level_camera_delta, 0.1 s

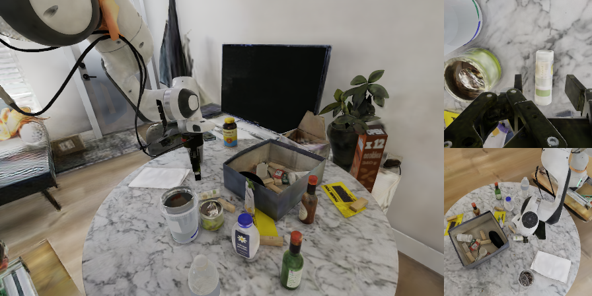R -119 464 659, 4 98 -22, -14 22 97, 50. Camera 578, -3 48 88, 100 6 0

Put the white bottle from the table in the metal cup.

R504522508499495501499
